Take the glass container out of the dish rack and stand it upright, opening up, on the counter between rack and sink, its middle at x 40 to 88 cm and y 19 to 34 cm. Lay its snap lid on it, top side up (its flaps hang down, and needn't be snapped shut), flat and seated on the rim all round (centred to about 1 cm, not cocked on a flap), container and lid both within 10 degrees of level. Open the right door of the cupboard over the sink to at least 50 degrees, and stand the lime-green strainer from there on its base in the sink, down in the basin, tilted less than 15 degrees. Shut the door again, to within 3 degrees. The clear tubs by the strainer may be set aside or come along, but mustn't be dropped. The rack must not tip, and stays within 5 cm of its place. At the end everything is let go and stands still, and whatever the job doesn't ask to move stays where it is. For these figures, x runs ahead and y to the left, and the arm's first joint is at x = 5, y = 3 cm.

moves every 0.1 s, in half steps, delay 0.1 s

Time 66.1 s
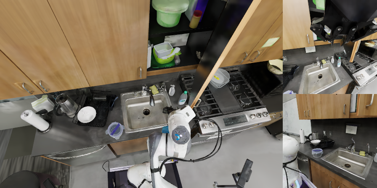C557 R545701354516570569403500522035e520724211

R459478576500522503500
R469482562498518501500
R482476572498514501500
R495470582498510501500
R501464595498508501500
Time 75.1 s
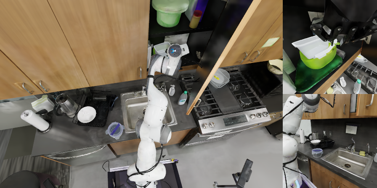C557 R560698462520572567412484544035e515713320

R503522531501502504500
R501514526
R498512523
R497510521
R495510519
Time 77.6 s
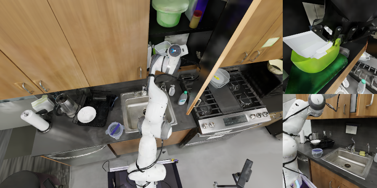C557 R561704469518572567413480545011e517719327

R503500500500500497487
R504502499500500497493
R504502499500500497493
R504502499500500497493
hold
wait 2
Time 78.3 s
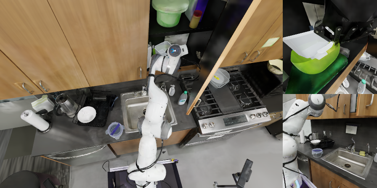C557 R561704470519572567413480545007e517719327

hold
R501502494
R501502494
R499502496
R499502496
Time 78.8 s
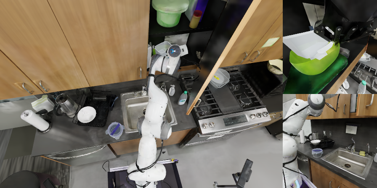C557 R561704470519571567413481545007e517719326

R499502496
R499502496
hold
hold
hold
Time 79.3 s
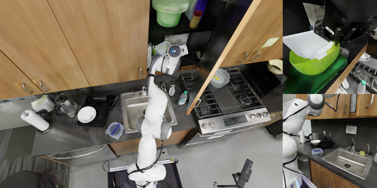C557 R562704469519572567413481545007e517718325

hold
R500478487501500502494
R501454479504502499494
R501430463507502499494
R500408453512504498494
R501414432508502501494
R499426415505502503494
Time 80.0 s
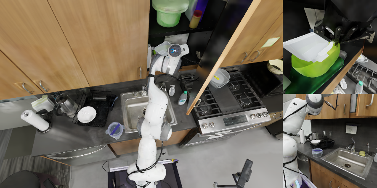C557 R563697464522570567413483546007e516715321

R499440402502502506494
R494454421504500507494
R489462418504498507494
R485468416504498507494
R483466408504500507494
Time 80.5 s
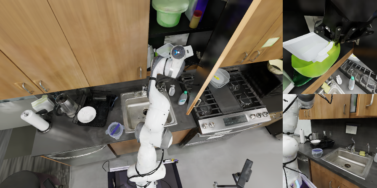C557 R565693447522574564413485547007e514705306

R481464424508500506494
R474464422511500507494
R469466419511500507494
R462466414514502507494
R465462433516502507494
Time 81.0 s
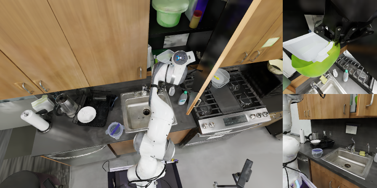C557 R564694433521576561413487547007e514699291

R460460430518502506494
R459458425518502506494
R458458421518502506494
R463456434518504506494
R467454442519504507494
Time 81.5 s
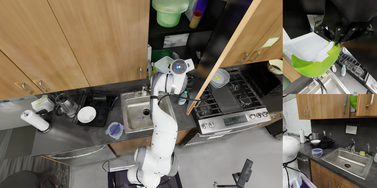C557 R558696417519577561412486545007e517697272

R472452451519506505494
R477452460519506505494
R482450466519506505494
R487448475518508503494
R492446481518508503494
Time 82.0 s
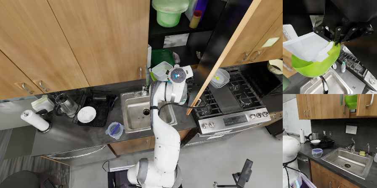C557 R554697409517577562411485543007e518697262

R494444487518510503494
R495444491518510503494
R498442491518510503494
R498442491518510503494
R501440494518510503494
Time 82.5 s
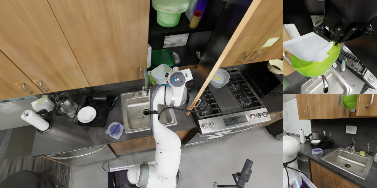C557 R553698404516577562411485542007e519698257

R502440499518510503494
R504440505517512502494
R505440509517512502494
R505440512517512502494
R505440512518512503494
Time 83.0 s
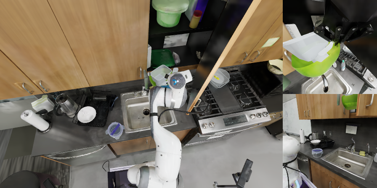C557 R552697403517576563411484543007e519698255

R505446509514510501494
R505460506510506502494
R505476506
R504490507
R501500507
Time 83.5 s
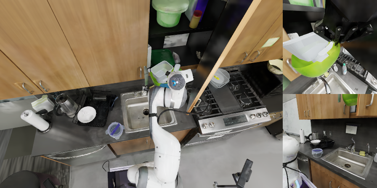C557 R553690404519572567413481545007e518698255

R499504508
R499504508
R501502507
hold
hold
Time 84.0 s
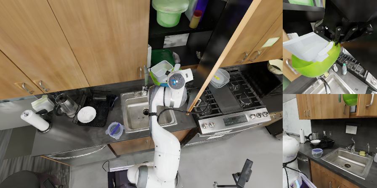C557 R553690405519572567413481546007e517698255

hold
hold
hold
hold
hold
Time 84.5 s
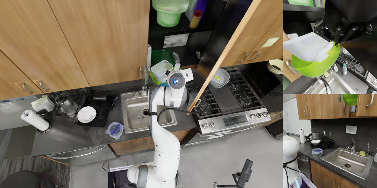C557 R553690405519572567413480546007e517698255

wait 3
R485528494499494498494
R471554490499490498494
R457580486499488498494
R457572483500488500494
R451576476500486500494
R447578471500486500494
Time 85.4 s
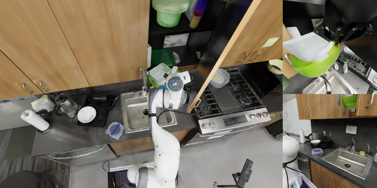C557 R549701405516573567411481541007e518699252

R442588468501484502494
R449572470501486502494
R448576468503486500494
R446578470502486499494
R440588469502484499494
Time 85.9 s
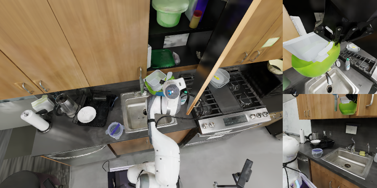C557 R543715403510573567409481535007e519701246

R447572471502486499494
R446574470502486499494
R446576470502486499494
R442584468502484499494
R449570470502486499494
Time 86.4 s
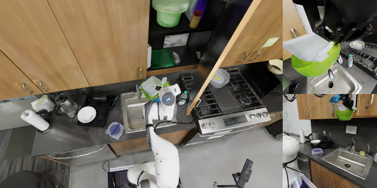C557 R537727401506574567407481530007e520703241

R449572470502486499494
R447574471503486500494
R443584469503484500494
R450570471503486500494
R450572471503486500494
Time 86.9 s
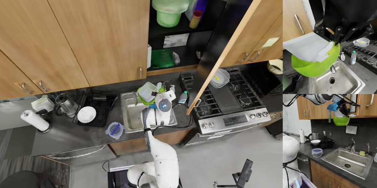C557 R530741399502574567405481524007e521704238

R450574474503486500494
R447584474503486500494
R454570476501488502494
R452572477500488500494
R451574478503488500494
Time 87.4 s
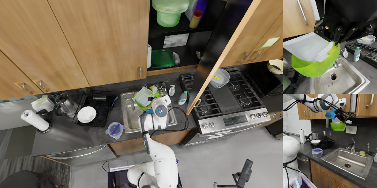C557 R524754398498574567404481519007e522705237

R446584479503486500494
R455570480503488500494
R455574483502488499494
R456578487502488499494
R451588488502488499494
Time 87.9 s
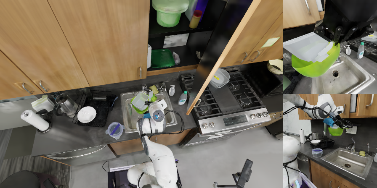C557 R517767397494574567403480514007e522704239

R458574491502490499494
R457576492502490499494
R455578493502490499494
R452586493502490499494
R458572491499490498494
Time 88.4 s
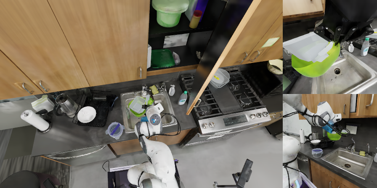C557 R511781397492574567403480511007e522701245

R458576493499492498494
R458580493499492498494
R455588496500492500494
R461576494500494500494
R463580497497498500494
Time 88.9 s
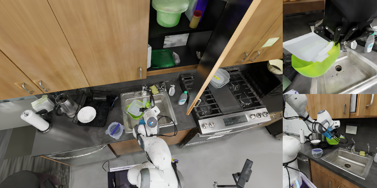C557 R506796398491574566402481508007e519698259

R469584500496502501494
R469592503494504502494
R470576502495504504494
R477580504494508502494
R481582508493512504494
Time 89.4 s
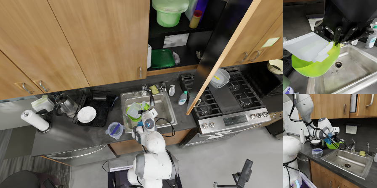C557 R505810399493576564402482510007e514697273

R483588514491514502494
R485572513491512502494
R490576519493512501494
R494578524493512501494
R499586527492512499494
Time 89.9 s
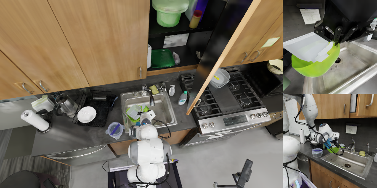C557 R504824401498580560404482521007e507699290

R497570521493508498494
R497570531494506499494
R494570539
R492574546497504500494
R489562537
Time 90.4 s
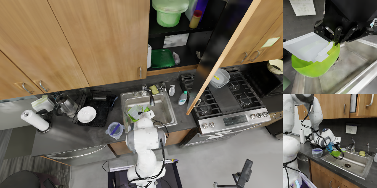C557 R507839408503582557405485527007e503706308

R489564543
R487564550
R488568557
R487554547501500507494
R487558550501500507494
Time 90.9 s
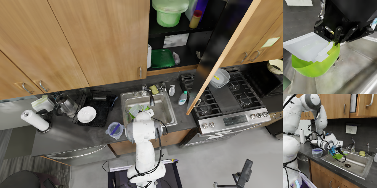C557 R508851417505583556405486529007e501715322

R487560553501498507494
R486564558502498506494
R484552547502498506494
R483558548502498506494
R478562549501498507494
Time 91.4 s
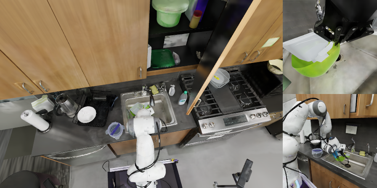C557 R509861426505583556405486529007e502725332

R477554545501498507494
R473552543501498507494
R473548536501498507494
R472538529501498507494
R472532523501498507494
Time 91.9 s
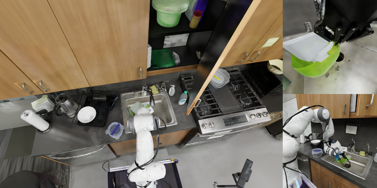C557 R509872434505582556405486529007e501735340

R473526517501498507494
R473520515501498507494
R473516512499498506494
R474514509499498506494
R474514503498498507494
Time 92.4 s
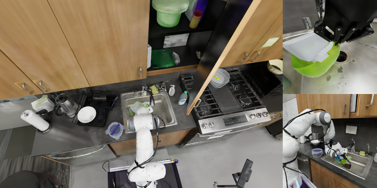C557 R508875438505582558405486528007e501740343

R475516489498498507494
R475518479497498505494
R477518475497498505494
R477518475495498507494
R477516475494498505494
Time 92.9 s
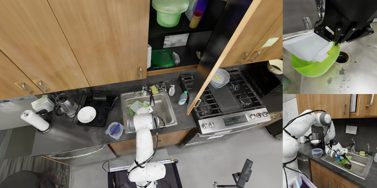C557 R508876439505581559405485528006e501741344

R477516475494498505494
R477516475494498505494
R477516475494498505494
R478514477494498505494
R485510482495498504494
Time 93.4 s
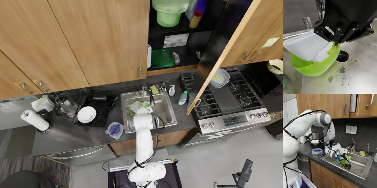C557 R505878437503582557405484528006e501742344

R493504488
R499498493
R503496497
R503494497
R503494500
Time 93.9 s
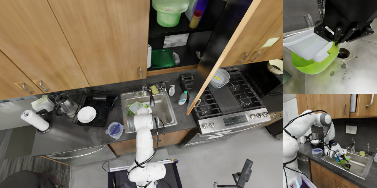C557 R504879436502582557405483528006e501742344

R503494500
R503494500
R503494500
R502494499
R502494499
R503494500
R503494500
R501496502
R501496502
hold
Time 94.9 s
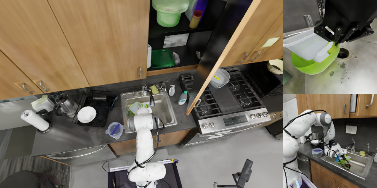C557 R505878436502583556406483528006e501741344

hold
hold
hold
R501500502500500500521
R501500502500500500521
R501500502500500500519
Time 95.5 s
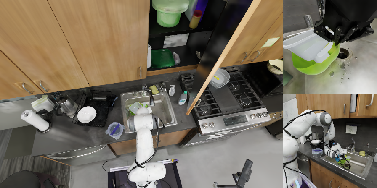C557 R505877436502582557406483528016e501741343

R499506498500498500510
R496510495
R495512494
R496512495
R497510500
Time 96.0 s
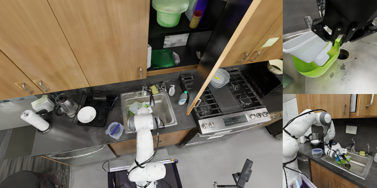C557 R505877436502582557405483528026e502740343

R498508501
R500506503
R500506503
R500504503
R499504506
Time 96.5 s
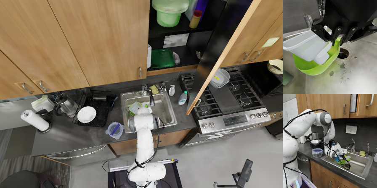C557 R505878435502583556405483528026e502740343

R499502506
R501500507
R501498507
R501498507
R499498506
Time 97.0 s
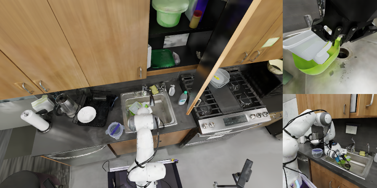C557 R505878436502583556405483528026e502741343

hold
hold
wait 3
R501472489
R501444479
R502414462499500498500
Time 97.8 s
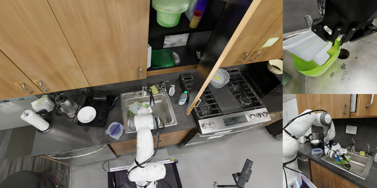C557 R505876437502582558405483527026e502737341

R502388443496498498500
R508368413491492495500
R515360386482486491500
R514394395482488491500
R521392384480486491500
